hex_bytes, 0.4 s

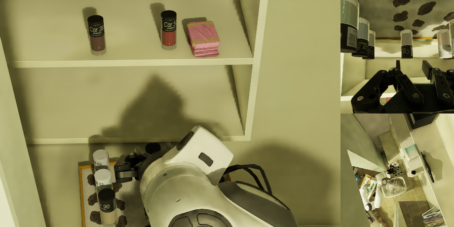R -32 597 633, -18 45 88, -98 -2 -20, 47. Camera 1504, -1 63 77, 100 1 0

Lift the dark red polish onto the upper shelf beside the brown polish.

8307FD8247FF7F8806751
